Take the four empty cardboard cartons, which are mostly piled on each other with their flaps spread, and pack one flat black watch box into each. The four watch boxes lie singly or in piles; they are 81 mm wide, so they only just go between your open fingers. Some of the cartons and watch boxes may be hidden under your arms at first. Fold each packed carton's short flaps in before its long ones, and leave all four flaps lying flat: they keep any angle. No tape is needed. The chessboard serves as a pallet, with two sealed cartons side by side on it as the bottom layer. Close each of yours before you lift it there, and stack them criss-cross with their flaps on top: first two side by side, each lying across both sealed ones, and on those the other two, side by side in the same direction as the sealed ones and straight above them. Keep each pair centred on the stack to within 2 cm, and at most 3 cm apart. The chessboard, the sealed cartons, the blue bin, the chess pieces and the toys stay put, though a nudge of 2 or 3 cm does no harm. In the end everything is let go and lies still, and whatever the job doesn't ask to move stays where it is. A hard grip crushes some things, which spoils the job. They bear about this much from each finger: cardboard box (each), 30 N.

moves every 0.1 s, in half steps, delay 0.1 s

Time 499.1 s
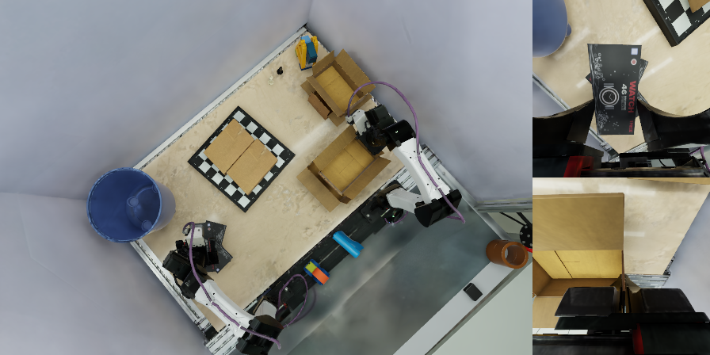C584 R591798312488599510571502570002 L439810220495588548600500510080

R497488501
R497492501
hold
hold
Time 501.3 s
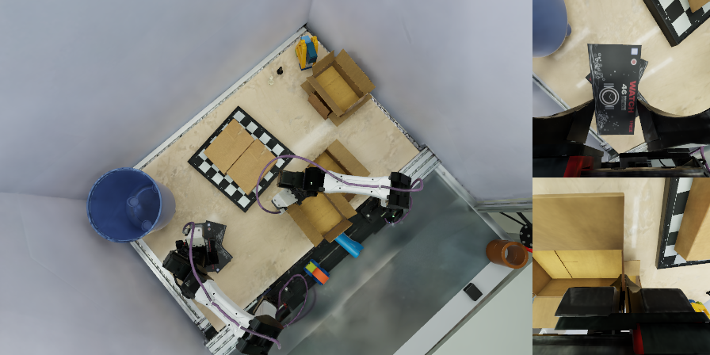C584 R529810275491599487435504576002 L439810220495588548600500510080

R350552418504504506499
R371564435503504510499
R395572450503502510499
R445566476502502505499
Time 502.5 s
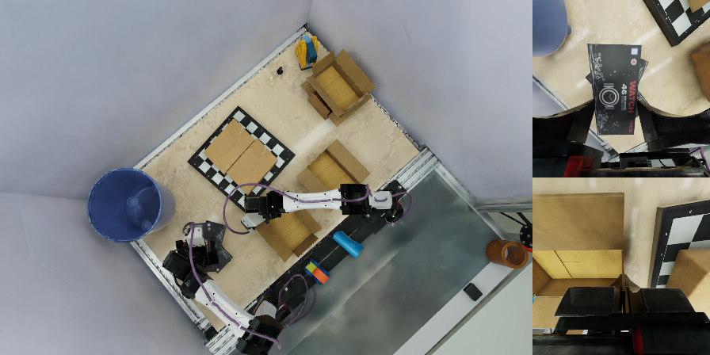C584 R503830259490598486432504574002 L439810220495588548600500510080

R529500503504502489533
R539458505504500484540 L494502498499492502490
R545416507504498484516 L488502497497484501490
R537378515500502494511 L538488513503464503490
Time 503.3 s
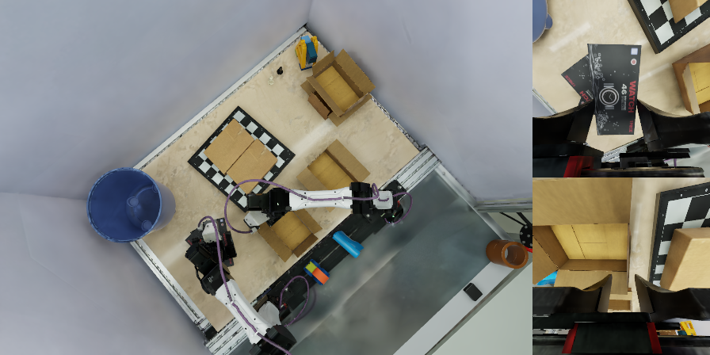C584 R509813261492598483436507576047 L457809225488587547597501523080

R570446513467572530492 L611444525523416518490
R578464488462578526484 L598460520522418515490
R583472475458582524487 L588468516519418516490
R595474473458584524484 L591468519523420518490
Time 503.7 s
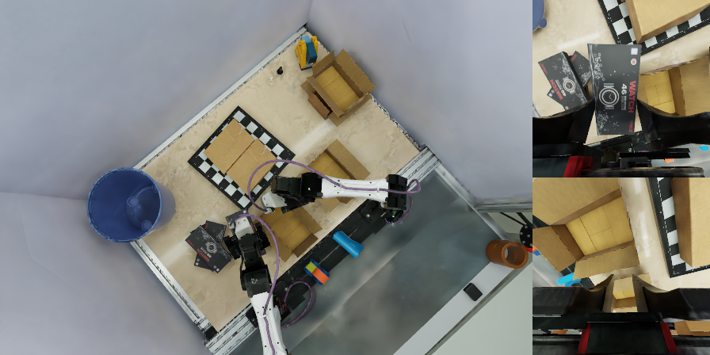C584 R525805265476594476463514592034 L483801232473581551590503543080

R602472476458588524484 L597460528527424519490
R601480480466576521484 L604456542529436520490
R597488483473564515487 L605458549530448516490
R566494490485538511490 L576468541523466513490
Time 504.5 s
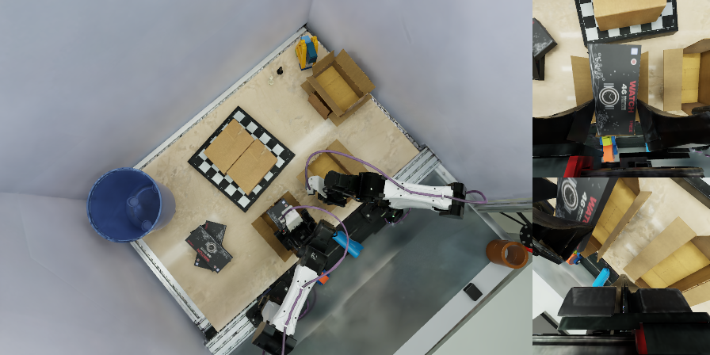C584 R551800261452584475506532595000 L520801241460578548578501563080

R508514501 L472470510511490515490
R508512501 L472470510511490515490
R508512501 L472470510509490514490
R504508501 L473474509509492514490
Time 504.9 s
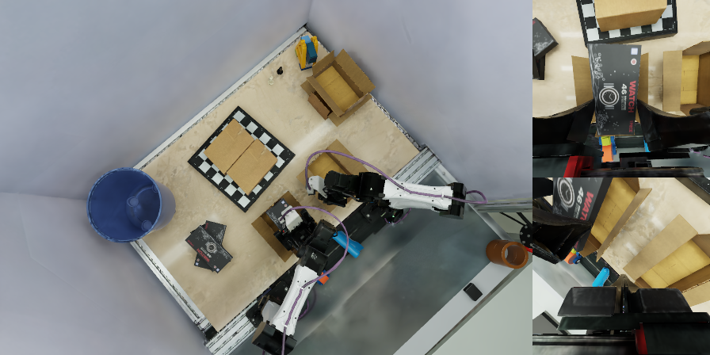C584 R552801261453585475507532594000 L520800242459577549577500564080

L476482506507492514490
R496498500 L481492503504496510490
R496498500 L487496501501496507490
R496498500 L493498501
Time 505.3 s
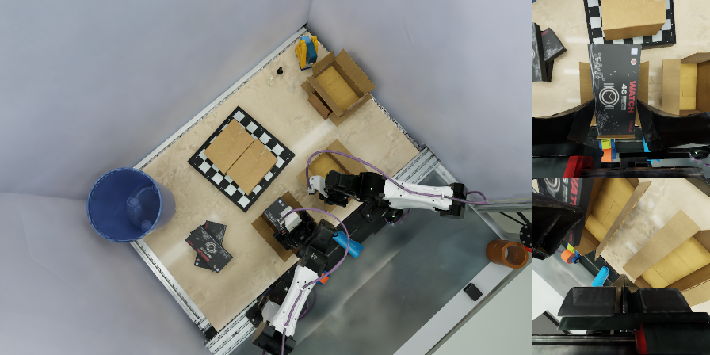C584 R553802261454585475508532594000 L518797243454573550575502566080

R496498500
R496500500
hold
hold
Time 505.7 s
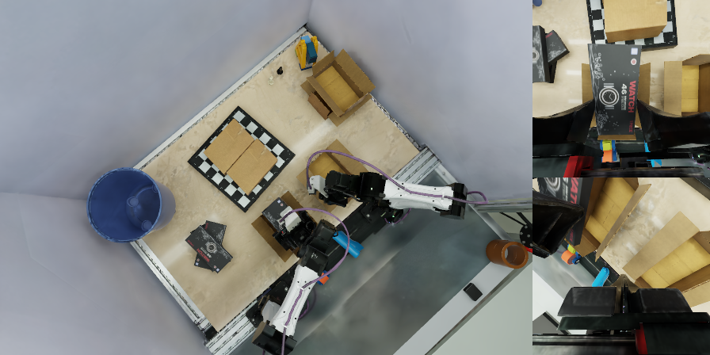C584 R552802261453584475508532594000 L517797242452573549574503567080

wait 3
L507530505506498496490
L512558509511496494490
L512570498509496495490
L510566487503496499490
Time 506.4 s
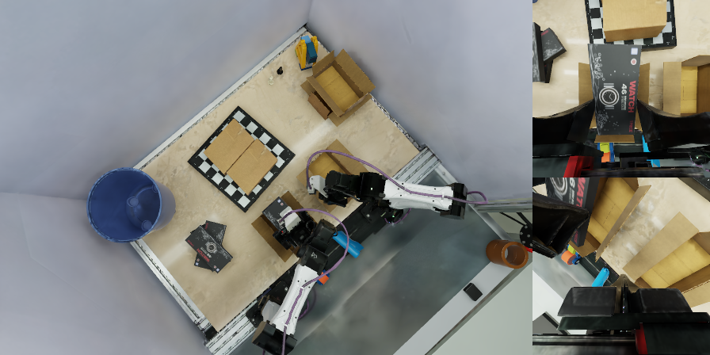C584 R552802261452584475508532594000 L517801243453572550573501568080

L520550487501500496490
L527546487500502494490
L519556490495504491490
L513564494489506489490
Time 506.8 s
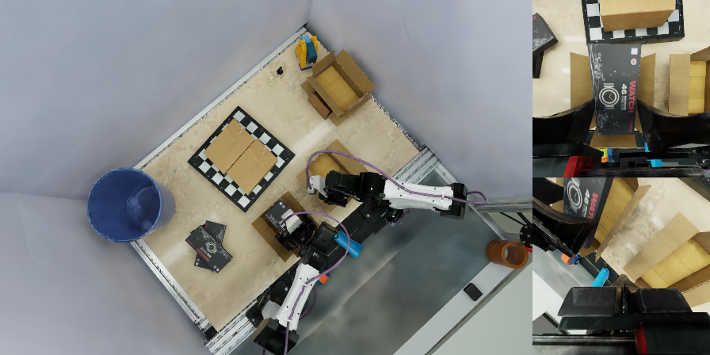C584 R552802261452584475508532594000 L520808241453573550573501568080

L510568496484506485490
L511572494483508483490
L505570493478506478490
L505568493477508478490
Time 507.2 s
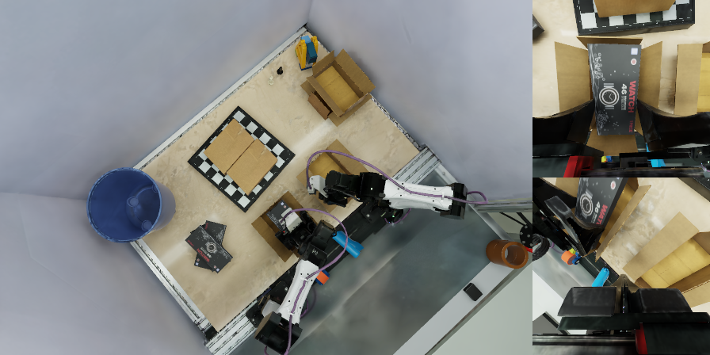C584 R552802261452584475508532594000 L521815241457577547574501567080

L505566498477506476490
L504566500479506477490
L501568496483504483490
L499570493487502488490
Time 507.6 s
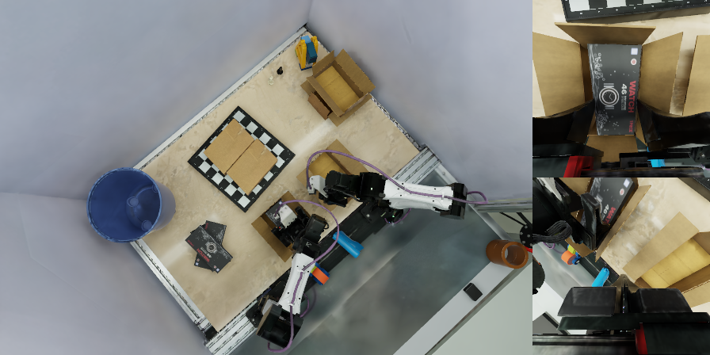C584 R552802261452584475508532594000 L520823242463584540574500567080

L498556488492502493490
L497540486493502495490
L496522488495502496490
L498516488495502496490
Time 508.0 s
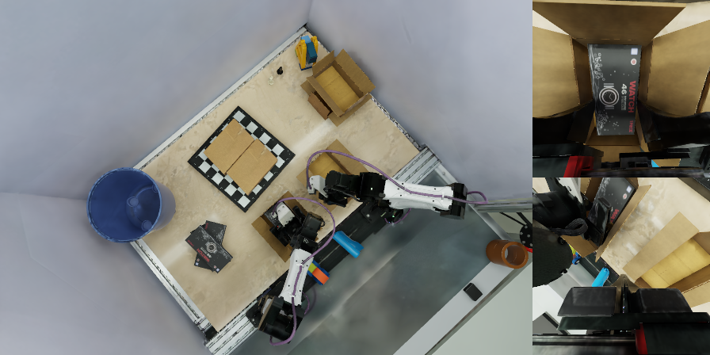C584 R552802261452584475508532594000 L519829241464586537574502568080

L498516488493502495514
L498516488493502495505
L498516488495502496505
L498516488495502496500
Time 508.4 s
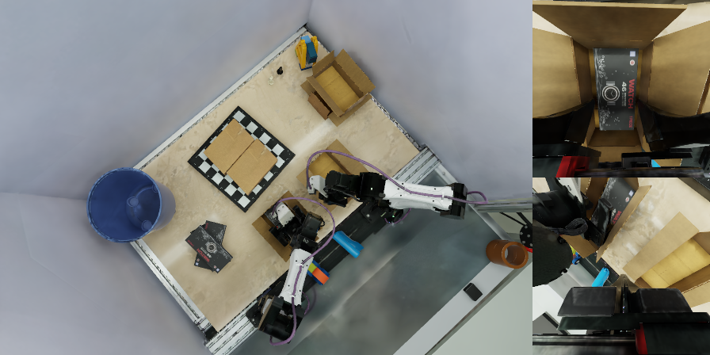C584 R552802261452584475508532594000 L519829241464586537573502568084

L501516487495502496500
L502512490495502496500
L497506481492502499500
L493502474487502501500
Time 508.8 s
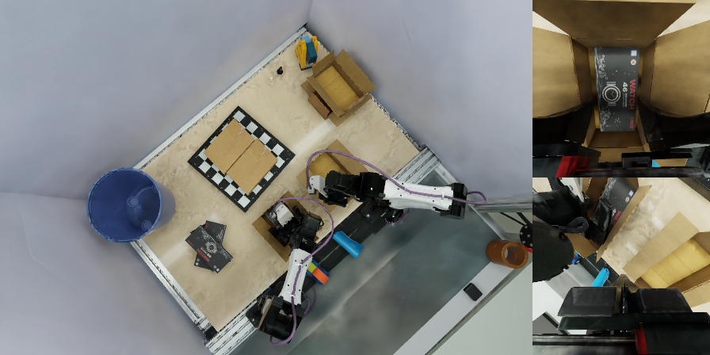C584 R552802261452584475508532594000 L519830241465586536574502568085

R493500508504510501500 L488470461483502504500
R483498517505520504500 L482436448477502508500
R471498482501540513500 L493388463481508503492
R462496448497558523500 L508348490491514496492
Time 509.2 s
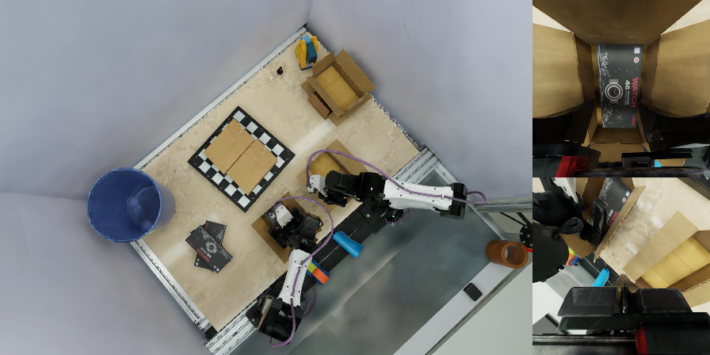C584 R552802262452584477512532594000 L518827238464588531574506567084

R468496414495558528500 L504342549521532480484
R465488409496560533500 L490356589540546469484
R456486416493562534500 L449404607550550466484
R451488418491564533500 L434434627559554465484
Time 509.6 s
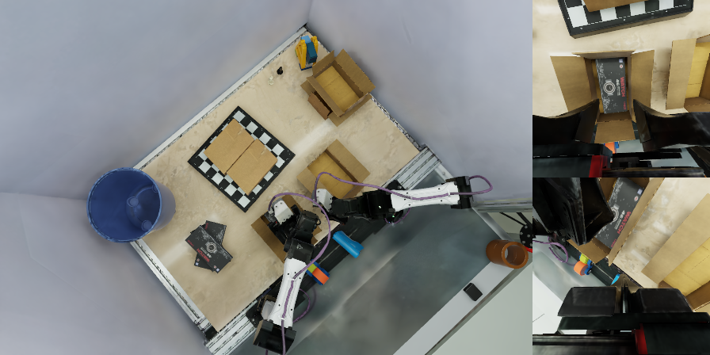C584 R551804246442580483523535591000 L516806245478587543581492559064

R442488408488560536500 L422470624558552469484
R431488397485558537500 L418482618556550473484
R429504409487548532500 L437500593548540478484
R426512427491540527500 L457524571540532481484
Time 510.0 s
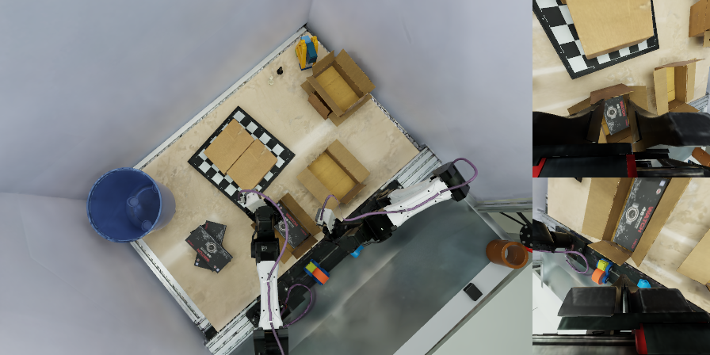C584 R548807227433574491534541585000 L498805259498578562584468544042

R440510461497530518500 L487536532522520487484
R459506479502518512500 L499532508510510491484
R470488488502510512500 L504504510510504497484
R474474490499508513500 L505488515511504500486
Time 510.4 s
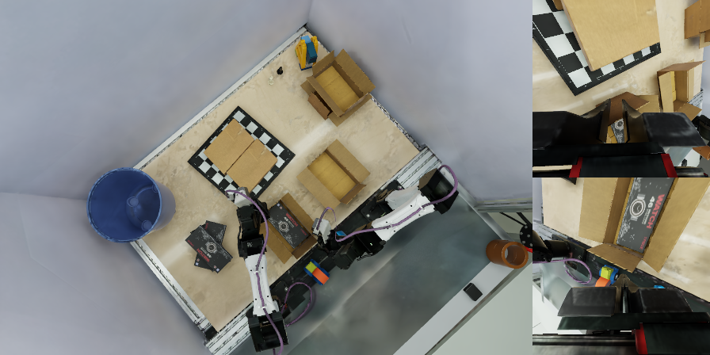C584 R545814221432574498542541581000 L493814261507575566584460537019

R473470493499508513500 L504484517511502500489
R474470496499508513500 L505484515509502499492
R475472497501506513500 L503484514509502499500
R477474497502506512500 L504484512507502499500
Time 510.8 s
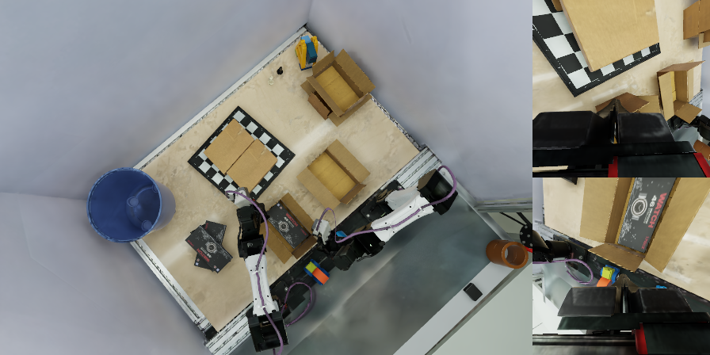C584 R544814220432573498542541581000 L493814262507574567584459536000

R480476496502506512500 L504486512507502499500
R486484499501504509500 L503488510
R493494501 L501490507
L502492505
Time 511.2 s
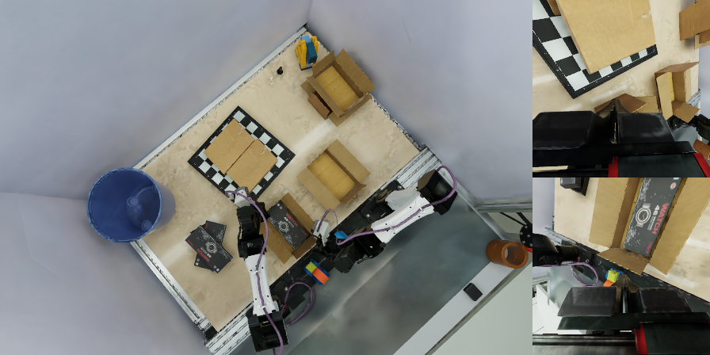C584 R541811220428569500542544580000 L493813263508573568584458535000

R501502503 L501494503
R504504501 L501494503
R504504501 L501494503
R504504501 L501494503
R504504501 L501494503
R504504501 L499494502
R504504501 L499496502
R504504501 L499496502
R504504501 L499496502
R504504501 L499496502
R504504501 L499496502
R504504501
